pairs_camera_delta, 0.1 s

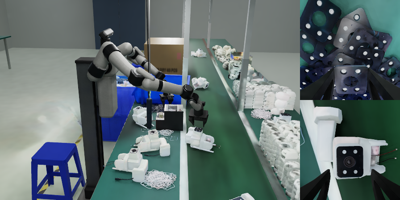R 289 145 1703, 12 78 61, 94 12 -33, 58. L 130 46 2254, 0 94 33, -97 7 -22, 44. Camera 870, 0 -94 -34

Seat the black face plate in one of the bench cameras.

R: position x=-2 y=+0 z=-1 rotation rx=+0.1 ry=-0.1 rz=+0.0 grip=+1 | L: position x=-3 y=-1 z=+0 rotation rx=+0.1 ry=-0.9 rz=+0.9 grip=-5
